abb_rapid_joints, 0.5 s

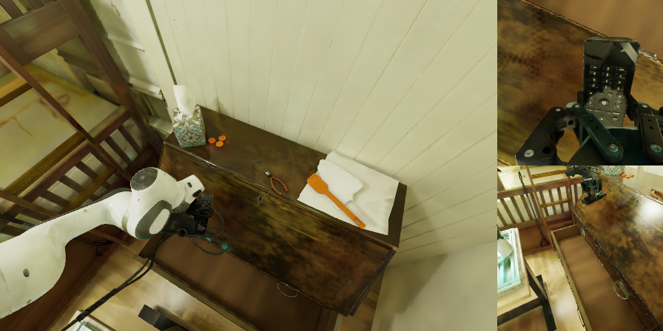R joints 59 16 -62 -124 4 141 -20, 589 -44 219, 13 -22 -97, -28 93 -25, 55. Camera 425 -304 1021, 47 20 -86, 39 -92 0
MoveAbsJ [59.4,16.5,-61.5,-124.5,3.9,141.4,-19.7], vmax, fine, tool0;
g_MoveTo 54.9;

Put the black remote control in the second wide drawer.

MoveAbsJ [58.9,18.5,-60.6,-145.6,6.4,161.5,-1.2], vmax, fine, tool0;
g_MoveTo 14.8;
